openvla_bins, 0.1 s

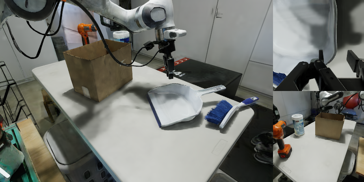R 161 -74 753, 17 93 32, 1 -33 95, 47. Camera 438, -3 -84 -54

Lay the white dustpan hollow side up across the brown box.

129 137 132 128 128 128 128
